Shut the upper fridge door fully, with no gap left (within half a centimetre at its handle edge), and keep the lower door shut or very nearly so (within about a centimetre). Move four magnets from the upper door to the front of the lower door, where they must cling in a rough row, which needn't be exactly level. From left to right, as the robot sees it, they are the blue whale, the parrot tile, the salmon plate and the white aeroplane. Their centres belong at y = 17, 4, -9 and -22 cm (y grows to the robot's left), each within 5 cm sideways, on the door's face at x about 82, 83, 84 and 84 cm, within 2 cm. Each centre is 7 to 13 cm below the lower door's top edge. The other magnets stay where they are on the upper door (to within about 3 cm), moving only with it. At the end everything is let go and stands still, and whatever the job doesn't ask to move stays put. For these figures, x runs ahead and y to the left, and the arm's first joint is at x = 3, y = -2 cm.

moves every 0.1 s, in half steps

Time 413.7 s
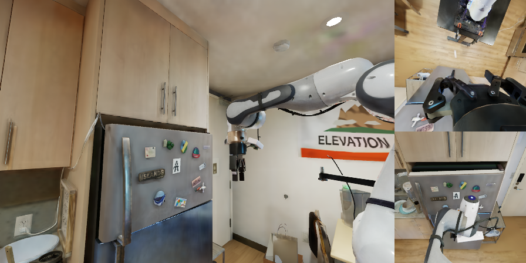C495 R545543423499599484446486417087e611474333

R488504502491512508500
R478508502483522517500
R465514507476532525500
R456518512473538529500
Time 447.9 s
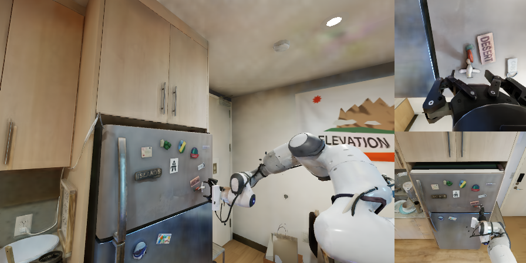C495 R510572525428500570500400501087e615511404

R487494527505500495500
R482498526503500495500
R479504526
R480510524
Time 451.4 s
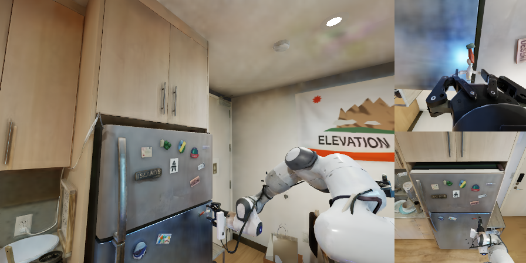C495 R516609519429504570496400501070e616526411

R488560492505500505490
R488564500505500505490
R480570512505502507490
R475568521505502507490
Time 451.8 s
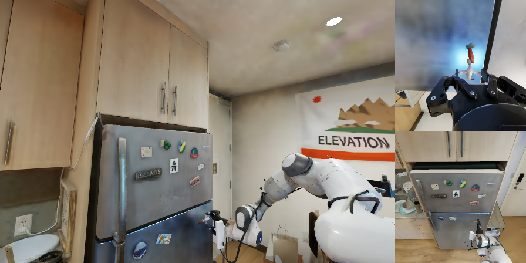C495 R514620518428504569495400501070e614532413

R474552523505502507490
R469532530505502507490e463550517
R468512535505502507490
R470500536505502507490
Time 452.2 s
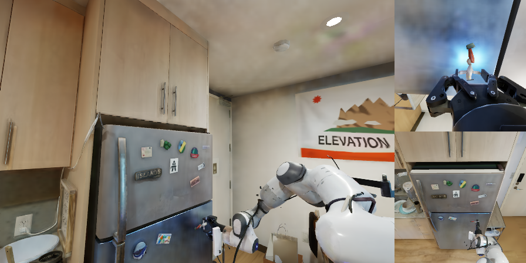C495 R511628520428504570495400500070e610540416

R477490529503502507490
R482490526501502508490
R486490523500502508490
R490490520498502509490
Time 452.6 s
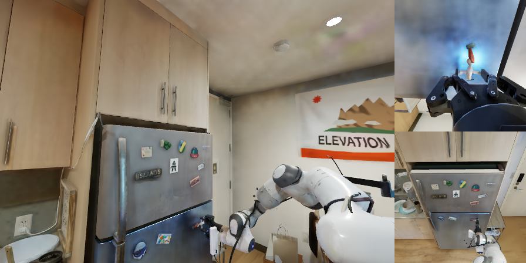C495 R507628524428502570495400498070e606543417

R491492518497502507490
R493494516497500507490
R492496514497500505490
R494496513495500505490
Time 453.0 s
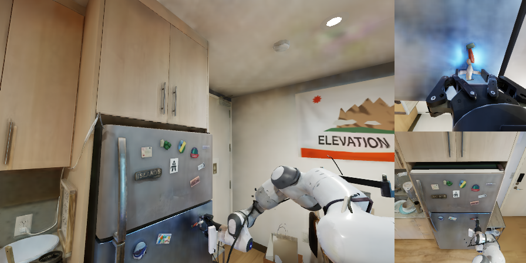C495 R505627526428500570496400497070e604544417

R494498511495500505490
R494498509495500505490
R496498509495500505490
R496498509495500505490
R496498509495500505490
R496498509497500505490
R496498509
R496498509
R496498509495500505490
R496498509495500505490
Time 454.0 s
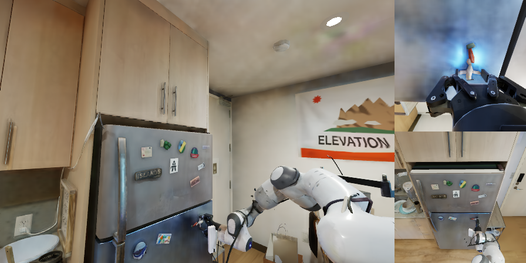C495 R505627526428500570497400497070e604545417

R495498507495500505518
R497498507497500505518
R499498504497500505518
R502498502497500505512
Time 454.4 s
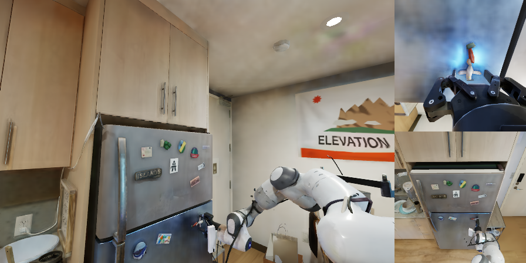C495 R504627527428500570497400497086e603545417

R521490480498500500500
R537480460502500498500
R543438445505500495500
R544394431509500492500
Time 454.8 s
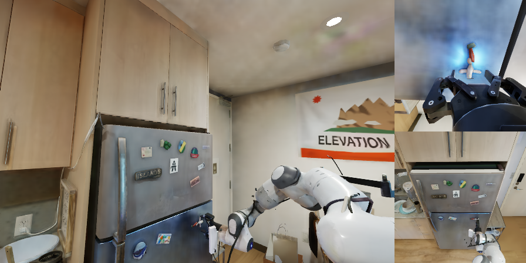C495 R506626525428501570495400497087e605542416

R533350429511500492500
R525372438509502492500
R518368435509500492500e519354448
R511366437506500491475e505354440
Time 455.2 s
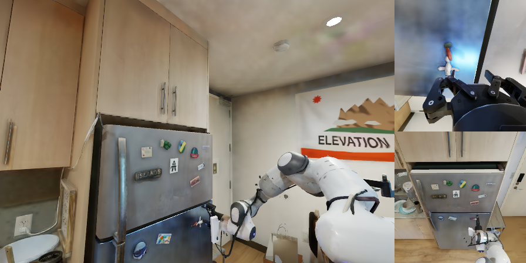C495 R508608521428500569493401492086e610528412

R507352438508502490475
R505338440510502488477
R503334440510502486487
R504342444509502484500
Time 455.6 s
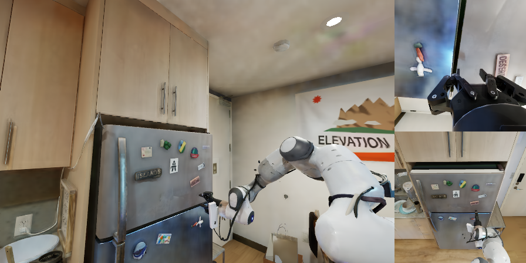C495 R504585517428498569490401486062e608512405

R503350449507504484500
R498370458507504484500e471390410
R495388464507504484500e466410419
R497428472504502487500
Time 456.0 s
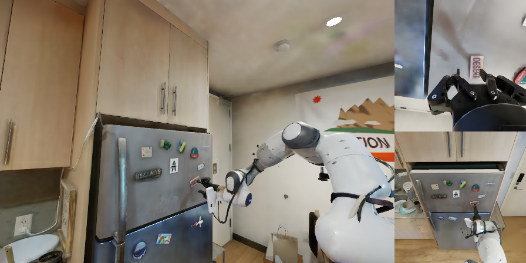C495 R501565514428498569484403481063e605499396

R500462480500502492500
R504486489
R507500497496504499500
R504502501496506499500
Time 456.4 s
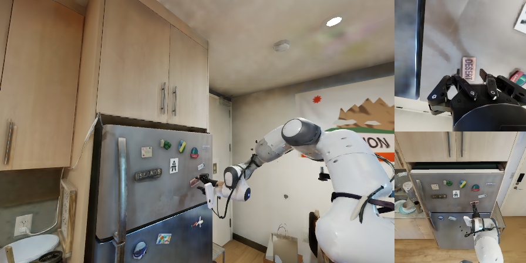C495 R499560513427499568482404479063e603496393

R504502501496506501500
R506502501
R508504499
R512506498
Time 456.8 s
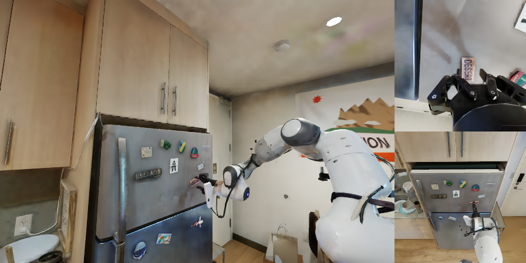C495 R498560514427499569482404480063e602496393

R512506498
R512506498
R509506496
R507504495
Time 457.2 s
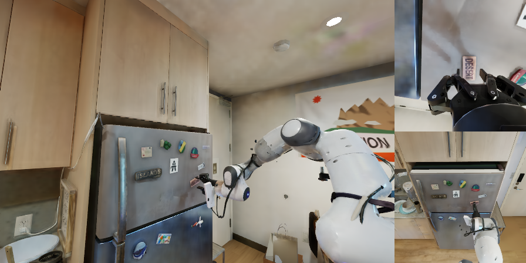C495 R500560514429500570483403482063e602496393

R505502493
R502500491
R502500491
R503498493
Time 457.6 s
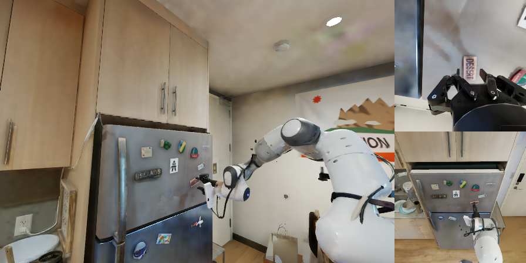C495 R500561514429500570482403482063e602496393

R501496496
R502496498
hold
hold
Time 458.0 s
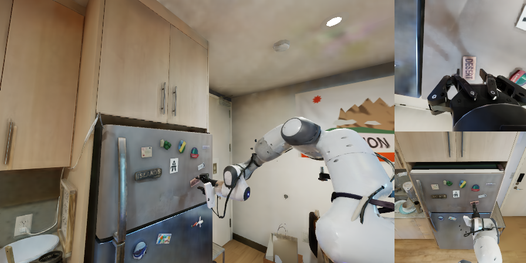C495 R500560513429500570481404481063e602496392

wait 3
R492498510e498508509
R478496522502500498500e489518518
R471496528e486524525
R473498528e486524525
R478504524
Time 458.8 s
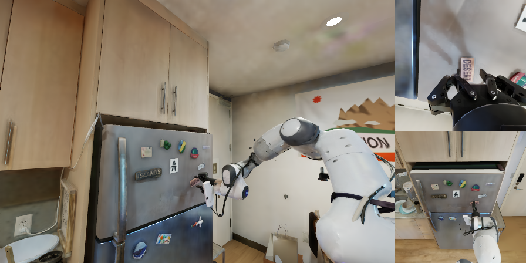C495 R498558514429500570480404480063e601496393

R486510523
R492512522
R494512522
R493510518
